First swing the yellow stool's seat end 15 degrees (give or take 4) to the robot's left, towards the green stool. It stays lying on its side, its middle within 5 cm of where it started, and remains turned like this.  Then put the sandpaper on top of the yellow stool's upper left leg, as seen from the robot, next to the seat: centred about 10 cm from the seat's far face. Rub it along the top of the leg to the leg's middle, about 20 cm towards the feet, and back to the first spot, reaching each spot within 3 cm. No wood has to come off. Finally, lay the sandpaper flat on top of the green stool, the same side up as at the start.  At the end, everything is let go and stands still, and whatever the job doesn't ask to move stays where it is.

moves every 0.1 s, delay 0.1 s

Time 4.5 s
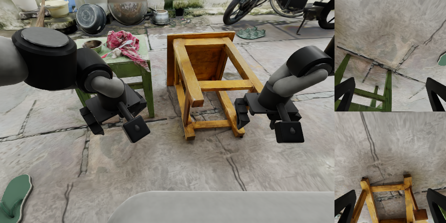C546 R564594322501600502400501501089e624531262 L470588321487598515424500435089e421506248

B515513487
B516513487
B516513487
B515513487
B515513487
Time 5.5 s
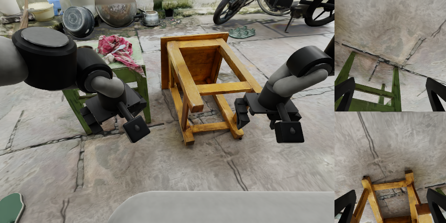C546 R564594322501600502400501501089e624531262 L470588321487598515424500435089e421506248

B515513488
B515513488
B515513488
B515513487
B515513487
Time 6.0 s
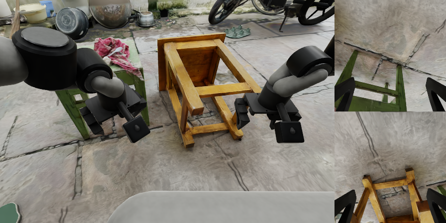C546 R564594322501600502400501501089e624531262 L470588321487598515424500435089e421506248

B515513487
B515513487
B515512487
B515512487
B515512487
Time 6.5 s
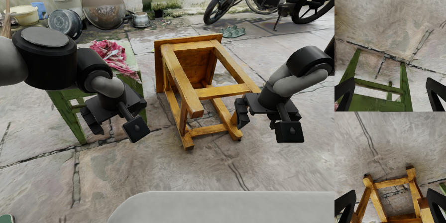C546 R564594322501600502400501501089e624531262 L470588321487598515424500435089e421506248

B515513487
B515513487
B515513487
B515513487
B515513487
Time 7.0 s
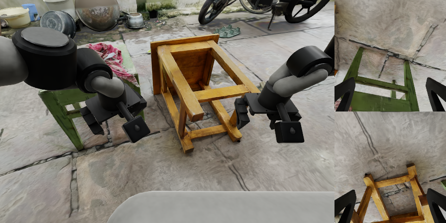C546 R564594322501600502400501501089e624531262 L470588321487598515424500435089e421506248

B515513488
B515513488
B515513488
B515513487
B515513487
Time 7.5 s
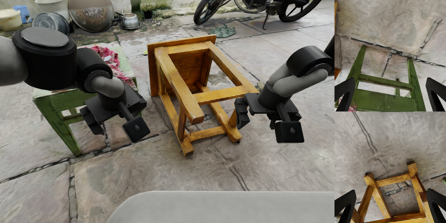C546 R564594322501600502400501501089e624531262 L470588321487598515424500435089e421506248

B515513487
B515513487
B515513487
B515513487
B515513487
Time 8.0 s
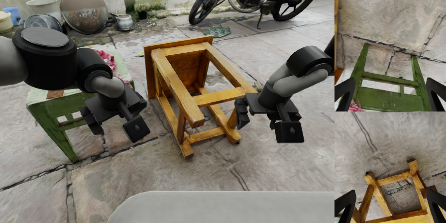C546 R564594322501600502400501501089e624531262 L470588321487598515424500435089e421506248

B515513487
B515513487
B515513488
B515513488
B515513488
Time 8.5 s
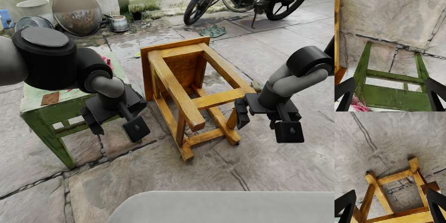C546 R564594322501600502400501501089e624531262 L470588321487598515424500435089e421506248

B515513487
B514513487
B514513487
B514513487
B515513487
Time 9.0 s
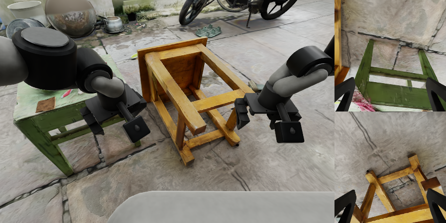C546 R564594322501600502400501501089e624531262 L470588321487598515424500435089e421506248

B515513487
B515513487
B515513487
B515513487
B515513487
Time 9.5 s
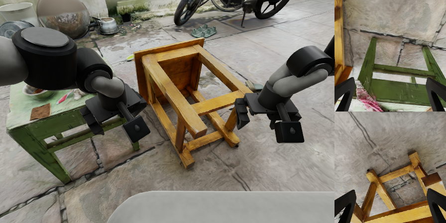C546 R564594322501600502400501501089e624531262 L470588321487598515424500435089e421506248

B515513487
B515513487
B514513487
B514513488
B514513488
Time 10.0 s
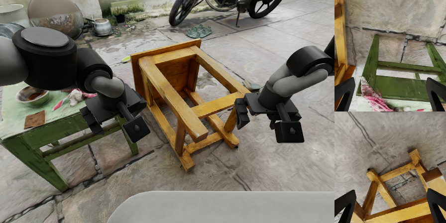C546 R564594322501600502400501501089e624531262 L470588321487598515424500435089e421506248

B515513488
B515513487
B515513487
B515513487
B515513487
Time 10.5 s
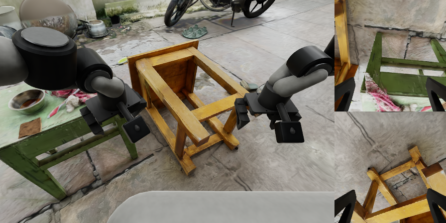C546 R564594322501600502400501501089e624531262 L470588321487598515424500435089e421506248

B514513487
B514513487
B514513487
B515513487
B515513487
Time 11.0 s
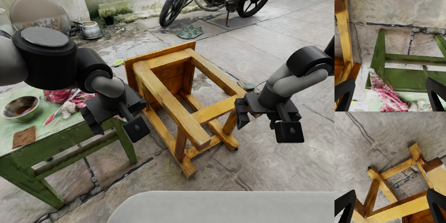C546 R564594322501600502400501501089e624531262 L470588321487598515424500435089e421506248

B515513487
B515513487
B514513487
B514513488
B514513488
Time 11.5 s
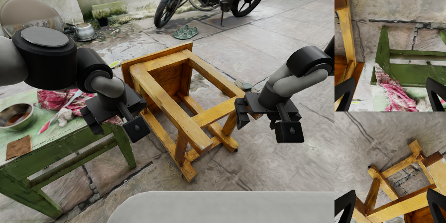C546 R564594322501600502400501501089e624531262 L470588321487598515424500435089e421506248

B515513487
B515513487
B515513487
B515513487
B514513487
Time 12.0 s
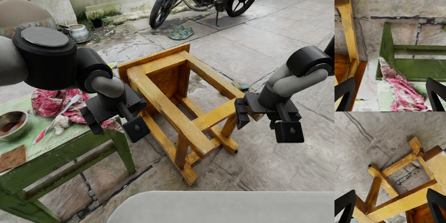C546 R564594322501600502400501501089e624531262 L470588321487598515424500435089e421506248

B514513487
B514513488
B514513488
B515513488
B515513487
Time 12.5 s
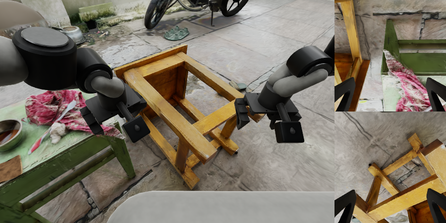C546 R564594322501600502400501501089e624531262 L470588321487598515424500435089e421506248

B515513487
B514513487
B514513487
B514513487
B514513487
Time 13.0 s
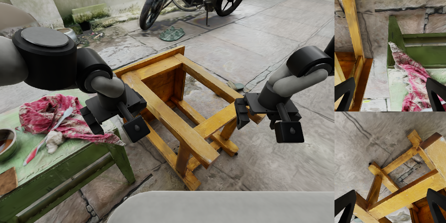C546 R564594322501600502400501501089e624531262 L470588321487598515424500435089e421506248

B515513487
B515513487
B511510491
B507507495
B503504497
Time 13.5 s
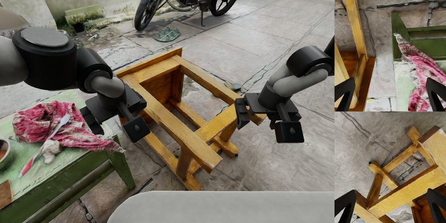C546 R564594322501600502400501501089e624531262 L470588321487598515424500435089e421506247

hold
hold
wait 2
R501500503500503500500 L500500505
R503500505500507501500 L501500510
R509500514499520503500 L504502531
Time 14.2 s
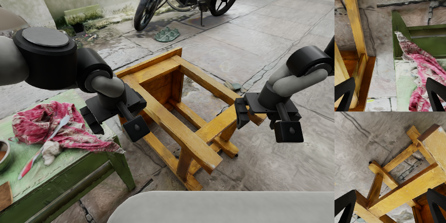C546 R564594323501600502400501503089e624531262 L470588322487598515424500435089e421507250

R515500521498531505500 L507503550499499500500
R520500527498540505500e498482493 L510514562
R521500528497543506500 L513523563
R521496531498544506500 L514531565
R522495534500544506500 L514534566
